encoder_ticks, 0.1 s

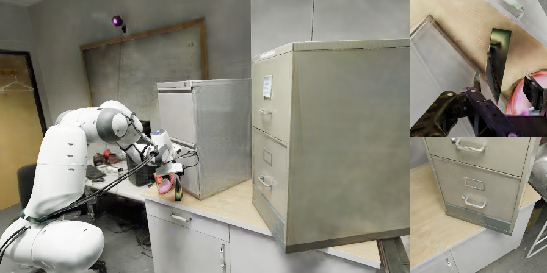R joints 22 22 -5 -112 4 159 -22, 686 220 139, 40 14 -91, -57 81 -13, 56. Camera -170 -598 659, 80 55 -23, 56 -83 -5
2302,2302,1993,773,2097,3860,1797,56

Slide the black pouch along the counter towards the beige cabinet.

2296,2393,2000,844,2099,3884,1792,56
